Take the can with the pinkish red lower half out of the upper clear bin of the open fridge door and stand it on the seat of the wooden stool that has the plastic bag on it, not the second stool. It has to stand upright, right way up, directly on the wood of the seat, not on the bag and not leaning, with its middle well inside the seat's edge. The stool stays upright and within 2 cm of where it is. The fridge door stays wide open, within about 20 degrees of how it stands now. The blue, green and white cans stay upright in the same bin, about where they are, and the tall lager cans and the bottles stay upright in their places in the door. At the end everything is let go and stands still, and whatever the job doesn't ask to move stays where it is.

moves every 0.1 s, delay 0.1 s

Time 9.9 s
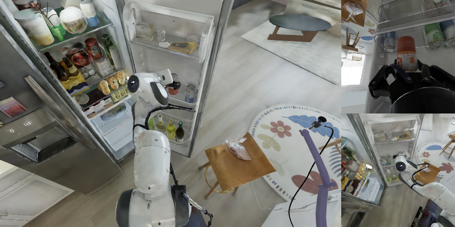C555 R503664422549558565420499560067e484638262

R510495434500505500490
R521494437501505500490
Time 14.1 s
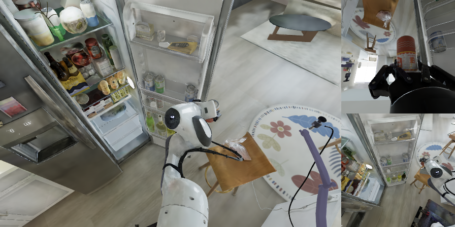C555 R550662374559557557431501572067e494622221

R509509508500503499490e500502514
R517519514499505497490e501504525
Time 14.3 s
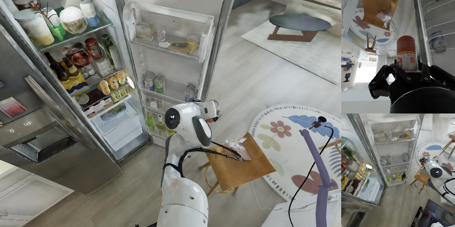C555 R550662374559558556431500572067e494622222

R527533521499508495490e502507538
R537548528499510494490e504511552
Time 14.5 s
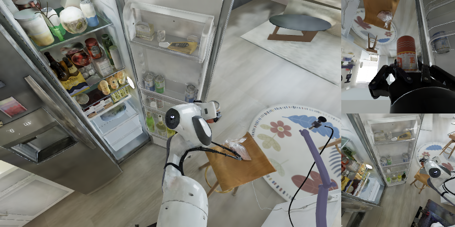C555 R552665375562557554433502574067e494622224

R546564533498511493490e508517563
R554578536499512493490e513524572
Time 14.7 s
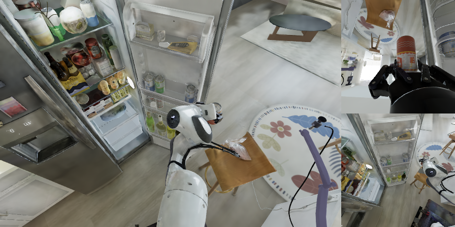C555 R558673377566555551437505578067e494624230

R560591536499512493490e519533578
R565604533500511494490e525542580
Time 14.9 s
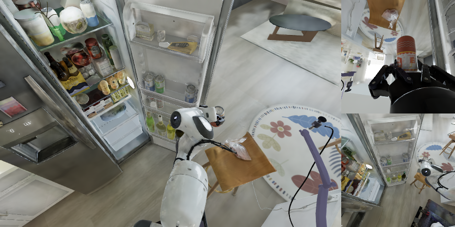C555 R565686380571554545442508581067e496627240

R567616528500510495490e532551578
R567625520501509496490e537559574
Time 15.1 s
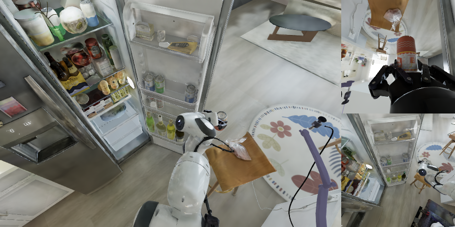C555 R575703383575552540448510585067e500632250

R564632512502508498490e541567567
R544591511502505498490e530551546
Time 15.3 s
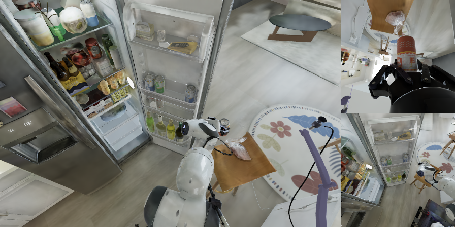C555 R585724384578551536452511587067e505640261

R541592505503504500490e531554539
R538596498504504500490e533557533
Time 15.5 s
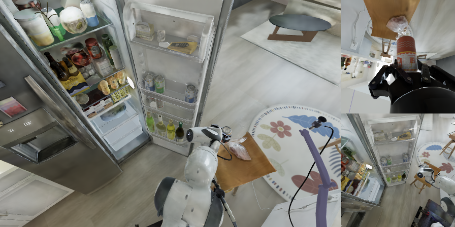C555 R592744383579552533455511589067e511649268

R538610488505504502490e537564529
R537622478504504504490e539570525
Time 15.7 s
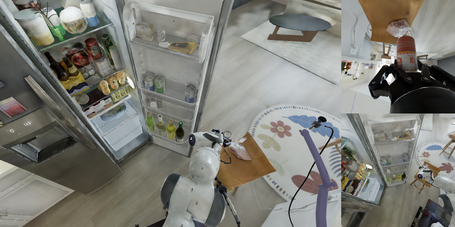C555 R597758381579552533457509590067e516656273

R532620473504504505490e537571520
R525607474504504505490e532566514
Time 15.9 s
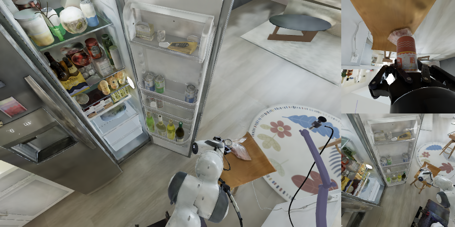C555 R603779375578554531459507591067e522666276

R517586480504503505490e525557509
R511562488504502503490e517544505
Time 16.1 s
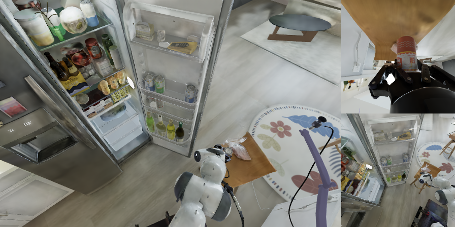C555 R606797368577557530462504592067e527676278

R507536497503500501490e510529503
R505513505e503515502
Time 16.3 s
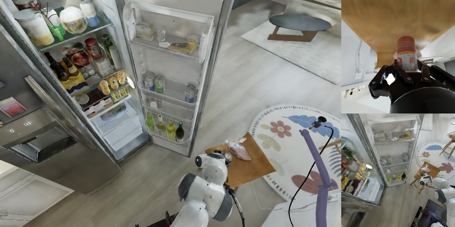C555 R607809364576559529463501593067e530683278

R503498509
R502491510
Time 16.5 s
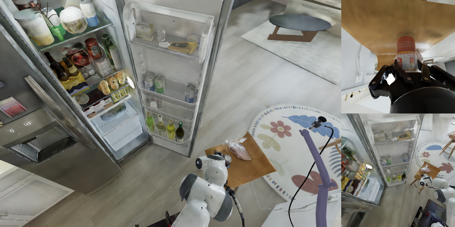C555 R608812363575559529464500593067e531686278

R502490509
R502491507
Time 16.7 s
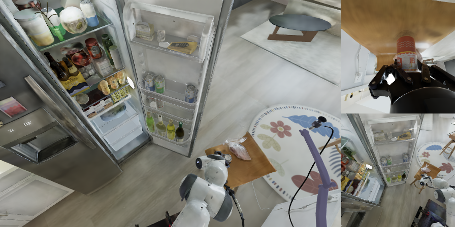C555 R608812364575559530463500593067e532686279

R501493505
R501494504
